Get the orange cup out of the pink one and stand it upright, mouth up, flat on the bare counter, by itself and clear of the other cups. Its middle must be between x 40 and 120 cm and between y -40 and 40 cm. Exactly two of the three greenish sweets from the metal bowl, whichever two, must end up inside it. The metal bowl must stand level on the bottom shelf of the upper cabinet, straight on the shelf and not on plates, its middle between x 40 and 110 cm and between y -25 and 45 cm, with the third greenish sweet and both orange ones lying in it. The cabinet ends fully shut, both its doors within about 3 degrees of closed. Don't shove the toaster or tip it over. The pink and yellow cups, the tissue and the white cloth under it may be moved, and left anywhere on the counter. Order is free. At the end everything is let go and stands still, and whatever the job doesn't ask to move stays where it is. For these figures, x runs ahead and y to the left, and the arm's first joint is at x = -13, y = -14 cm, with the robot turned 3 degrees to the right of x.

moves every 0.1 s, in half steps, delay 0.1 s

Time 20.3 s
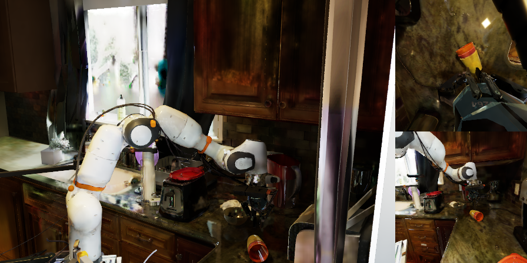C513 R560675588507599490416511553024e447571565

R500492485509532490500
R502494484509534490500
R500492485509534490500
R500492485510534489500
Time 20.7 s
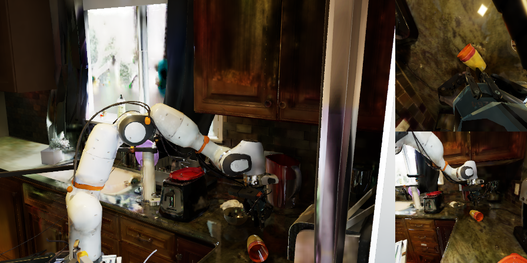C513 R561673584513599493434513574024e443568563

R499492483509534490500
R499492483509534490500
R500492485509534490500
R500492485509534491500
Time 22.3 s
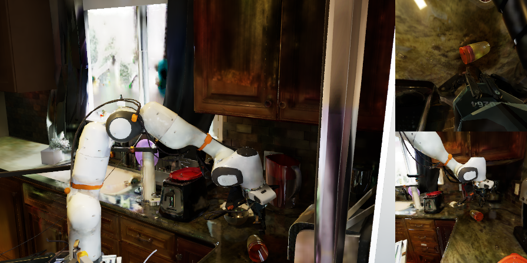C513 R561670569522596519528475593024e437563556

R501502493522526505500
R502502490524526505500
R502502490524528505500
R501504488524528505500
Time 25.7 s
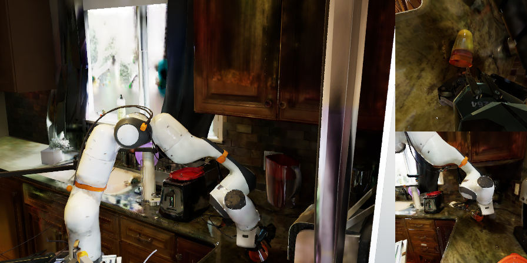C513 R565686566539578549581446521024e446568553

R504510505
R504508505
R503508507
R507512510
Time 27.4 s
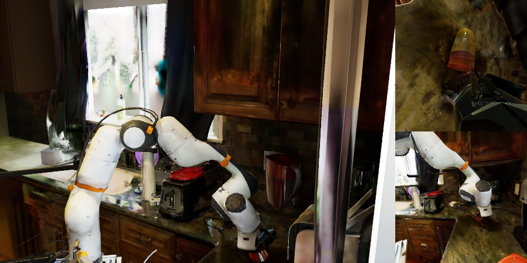C513 R567690570541578548581445520003e449571555

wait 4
R497496484500502500497
R495494465500506500497
R492492453500508500497
R489490457500508500497
R489492461500508500497
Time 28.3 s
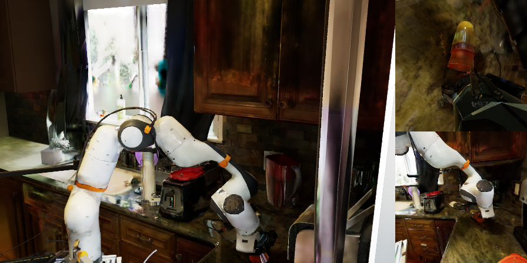C513 R566689562543578546582445516003e448570553

R489492461501508502497
R492494466501506502497
R493494475500504500497
R492496482500504500497
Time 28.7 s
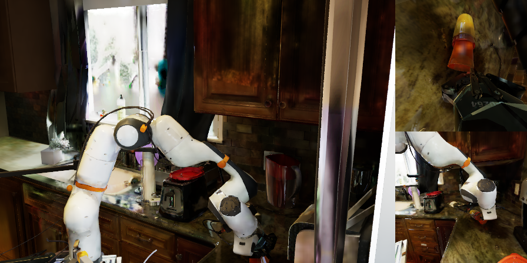C513 R565688555545578544583445512003e446569552

R493496484
R495494485500504500497
R495496485
R494496487
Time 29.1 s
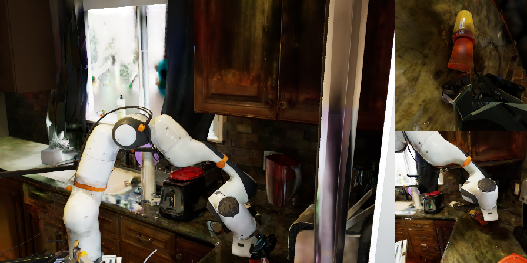C513 R564687551546578543583445510003e445568551

R494496487500502500497
R494496492
R494498496
hold
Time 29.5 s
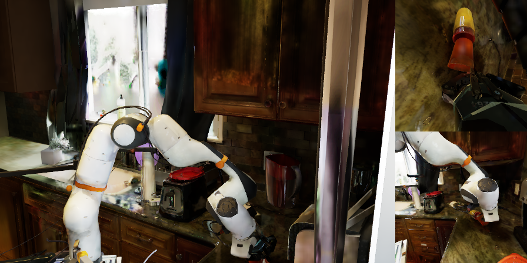C513 R564687549547578542583445509003e444567550

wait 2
R499462487490492491497
R499424474479484483497
R497402469475484478497
R492412473476484480497
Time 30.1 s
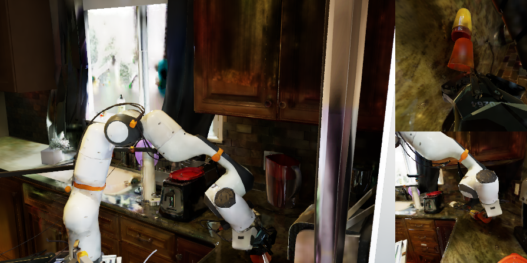C513 R564676546551577539577439521003e439564549

R496432480475482483497
R498434490477480482497
R499458518481476482497
R496480541484472483497
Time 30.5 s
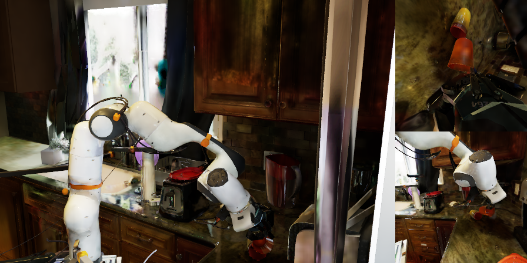C513 R564660543556575534562434543003e429559548

R501498556485472485497
R502496554484474483497
R501494556486472482497
R499494557486472482497
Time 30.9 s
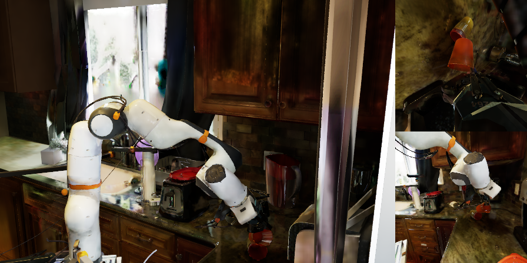C513 R564659555558573537543434562003e427559549

R501494556486472482497
R499494557486472484497
R499494557486472484497
R500494555486470484497
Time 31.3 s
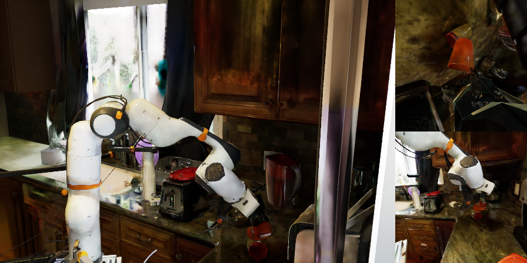C513 R563658567557570543519438576003e427559551

R504494557486470482497
R504496557486472484497
R504498557485472485497
R504496557484472483497
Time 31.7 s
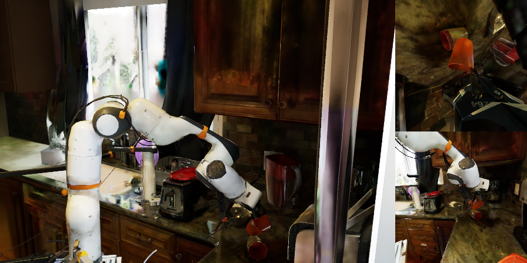C513 R563656580555568548493446584003e427559553

R505494555486472482497
R504496557486472484497
R503498556485472485497
R504496557485472485497
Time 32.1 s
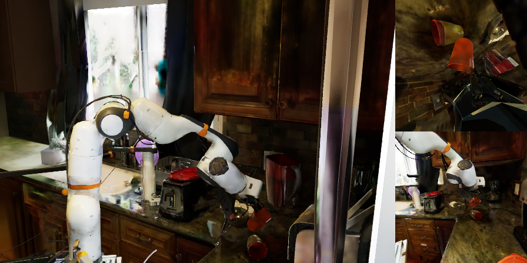C513 R563655592553567553468459585003e428559555

R504496557485472485497
R506498557486470484497
R504498557486470484497
R505496555486472484497
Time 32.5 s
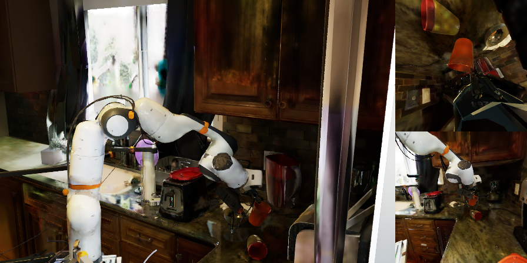C513 R563654605548567557444473579003e430560557

R504496557485472485497
R504496559484470483497
R504498557485472485497
R504496557486472484497
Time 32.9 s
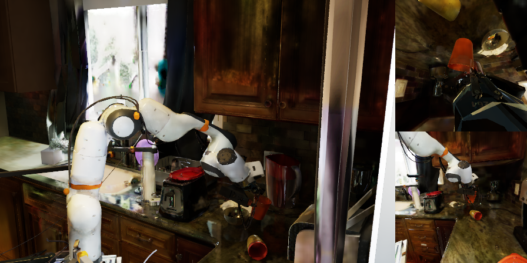C513 R563653618543568559426490566003e433562560

R504500557485470485497
R504502559486470484497
R509526549492478486497
R510546542497486488497
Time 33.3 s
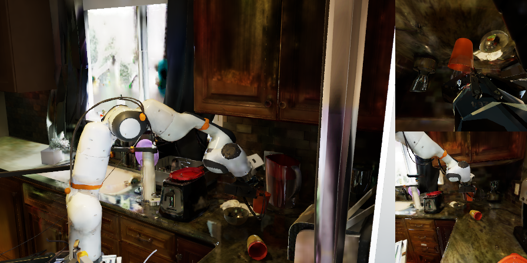C513 R563653630538569561413505548003e436564563

R512566523501494488497
R512564517505500491497
R511564510508502492497
R511558510506502495497
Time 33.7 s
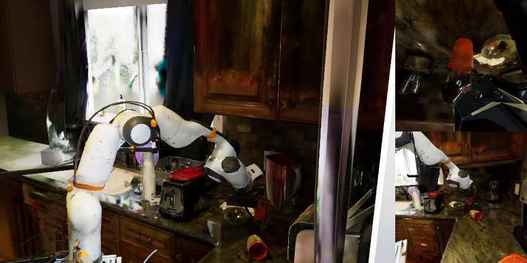C513 R564666635540566564411510544003e443569567

R510538509505502496497
R510526507
R507524506503500497497
R506532504504502498497
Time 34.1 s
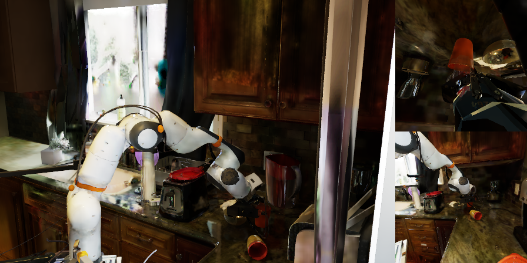C513 R565675637541563566411511545003e448573568

R506528504504502498497
R506516504
R504508505
R504512500501500497497
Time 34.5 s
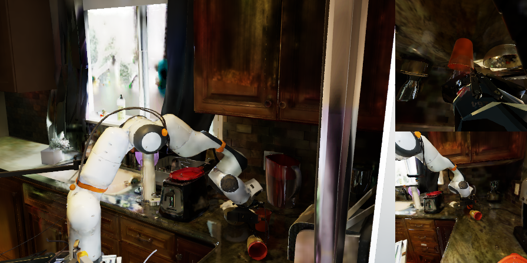C513 R566680637542562567412511546003e451575568

R504512500
R503516501
R503516501
R503510503
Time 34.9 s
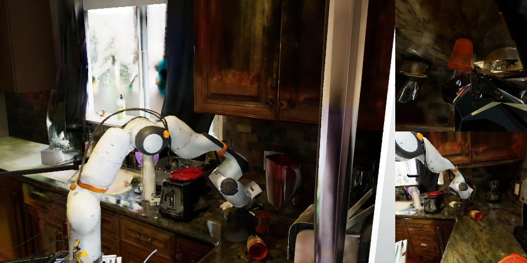C513 R566682637543561567412512545003e452576569

R503506501
hold
hold
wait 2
R502500499500502500519
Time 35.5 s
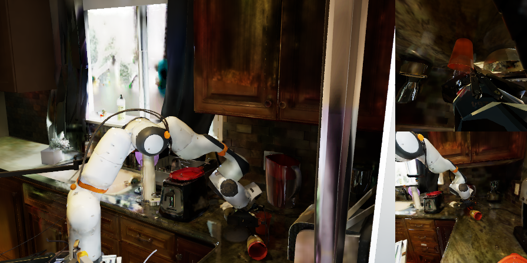C513 R566683637543561567412512546003e453577569

R502500499500502500519
R500500500500500500518
R500500500500500500509
hold
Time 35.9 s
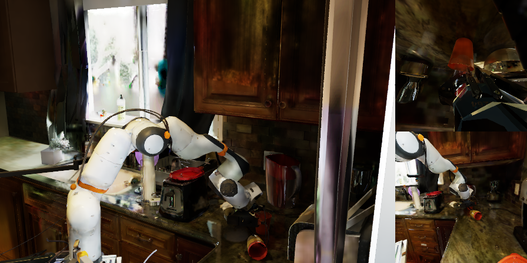C513 R566683637543561567412512546022e452577569

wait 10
R497478497
R493456494499502503500
R487458501490508513500
R484480509481516522500
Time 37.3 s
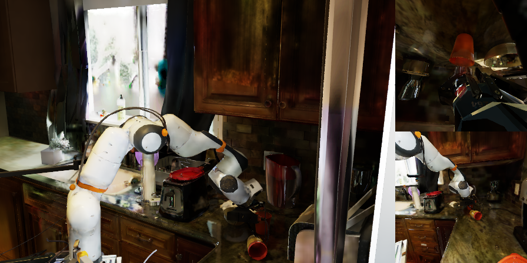C513 R566677637543562566413510548022e450575569

R483496521476518526500
R486492517478518525500
R488490508481518526500
R487494510479520527500
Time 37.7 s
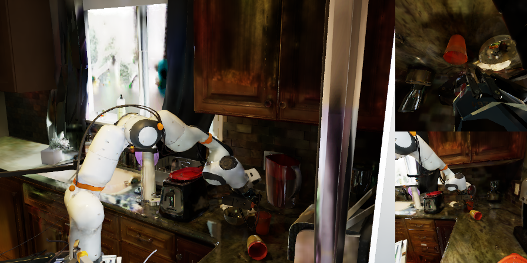C513 R563675641539577551418503557022e445573574

R483502516478520525511
R483508516477520523511
R488516512480518524509
R488516512480518524500
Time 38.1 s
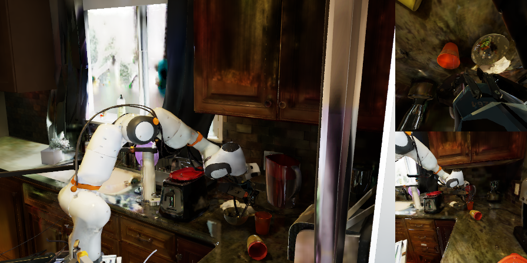C513 R559676644529589534427498569033e442573581

R487514515480518524500
R485516515477518523500
R486516517479518522500
R489514516479518522500
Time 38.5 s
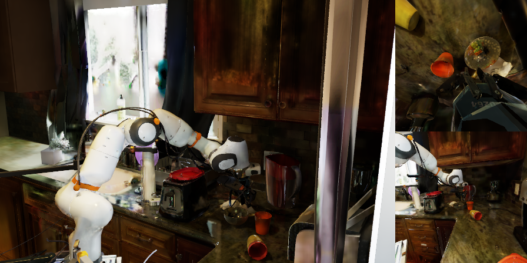C513 R555679648516597518438496578033e443578588

R494506507489510514500
R496504506490510511500
R491508504489512514500
R490510511487510515500
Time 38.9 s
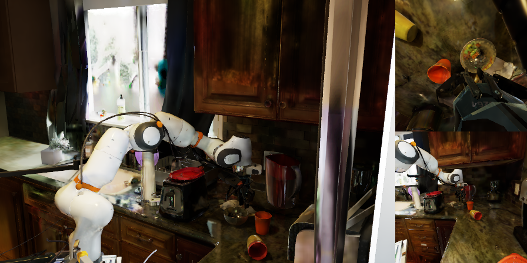C513 R553681650506600508446497584033e446584592

R500504509492506508500
R498504501494506507500
R495504502491508510500
R491506510490508511500
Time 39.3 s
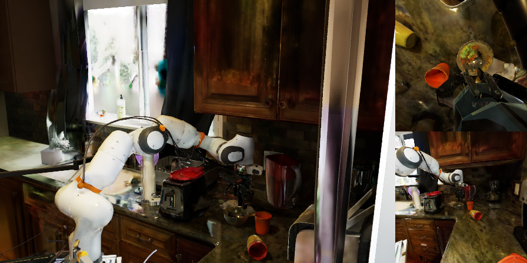C513 R551683652499600501451498587033e449590595

R494506511490508511500
R497502503494506507500
hold
hold
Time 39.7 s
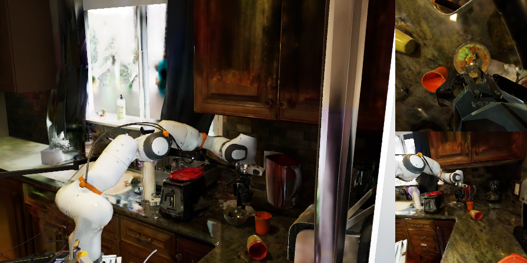C513 R550684653492600496456500590033e452596597

hold
hold
hold
hold
hold
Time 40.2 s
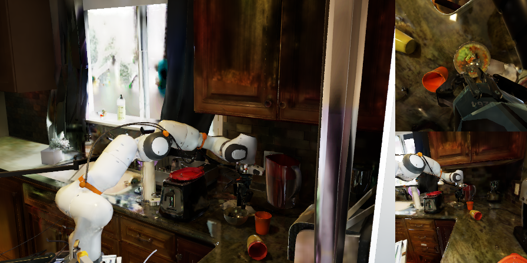C513 R550684653492600496456500590033e452596597

hold
R497506497499484503500
R493514494497468503500
R493518490496464502500
R494518492498464501500
R493516490498464501500
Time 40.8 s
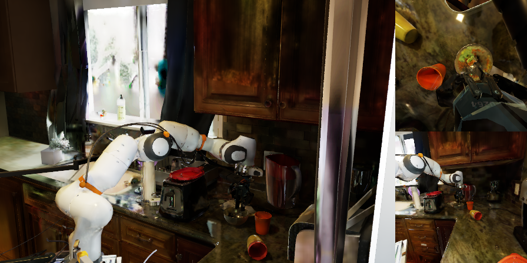C513 R549687652492599493437500578033e452596597

R491514491496464502500
R493514490496464502500
R493516490498466501500
R493516490498466501500
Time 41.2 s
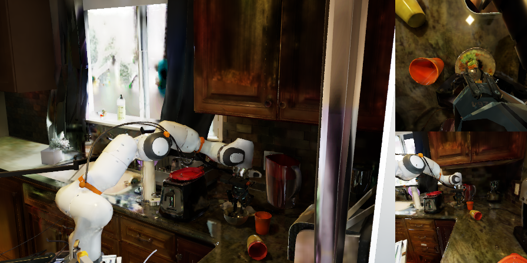C513 R547690651493599489418500557033e451595597

R491514491498464501500
R494512492498466501500
R496512491498472501500
R497510493498478501500
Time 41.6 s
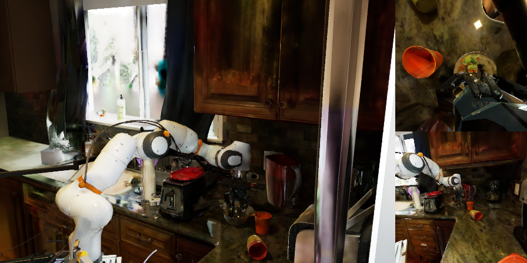C513 R545693649495599487406500535033e450594597

R496510495498478501500
R495510494498476501500
R497510493498478501500
R499504494498488501500
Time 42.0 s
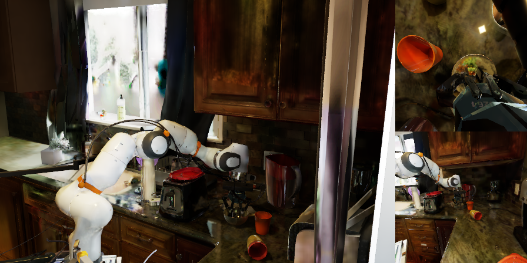C513 R544695648497599485402499518033e450593597

hold
hold
hold
hold
hold
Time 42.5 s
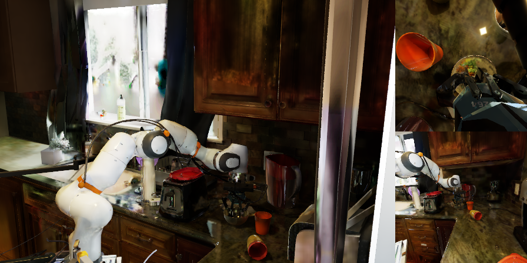C513 R544696647497599484401499514033e450593597

hold
hold
hold
R500508500
R500514500
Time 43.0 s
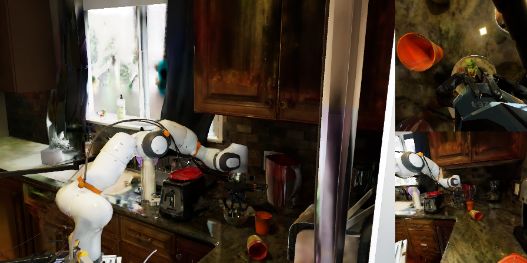C513 R544696647497599484401499514033e450593597

R501516502
R501514502
R501514502
R500514500
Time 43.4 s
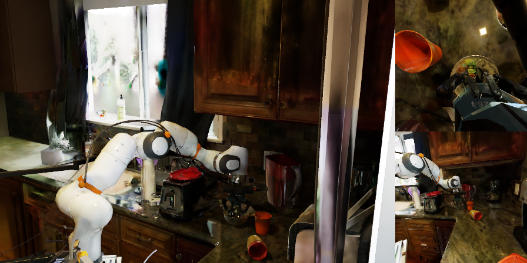C513 R544698647497599484401499514033e450594597

R501510502501500497467
R501502502502500499467
R500500500502500499469
R499500498500500500472
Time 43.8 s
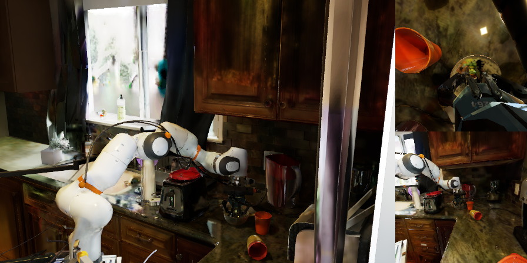C513 R544700648497599484401500514028e450594597

R498500501500500500472
R498500501500500500472
hold
hold
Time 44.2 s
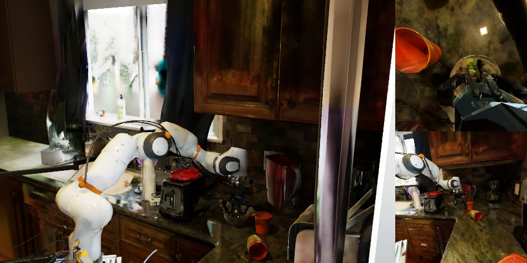C513 R544700648497599484401500514028e450594597

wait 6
R504474498502508499490
R505446498504514498490
R510426493504524498490
R511430491504532498490
R519442489505536498490
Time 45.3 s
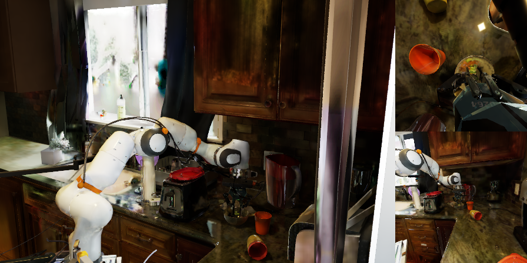C513 R546689647497599487404501529028e449590595

R521446488505536498490
R533460481505534498490
R542478477504534498490
R554498469505536498490
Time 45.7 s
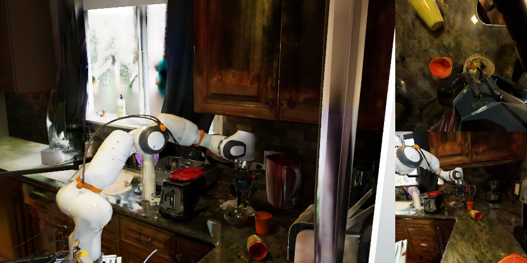C513 R552678643497600492416502554028e450588592

R559502470505534498490
R553502472505530496490
R545500478503526497490
R535502485502520499490
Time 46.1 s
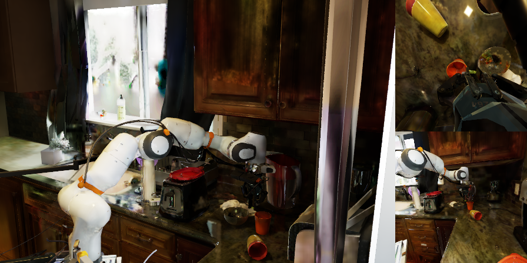C513 R563678636498600497432501573028e455592590

R521502493502510499490
R516502493500510500490
R515500493502512499490
R520500491502510499490
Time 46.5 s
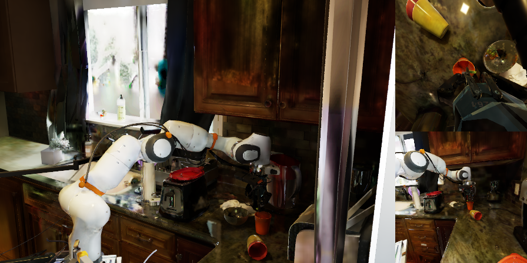C513 R567678634499600498440501580028e458595589

R517502490503508501490
R513500494500506500490
R511500495500506500490
R513502494500508500490
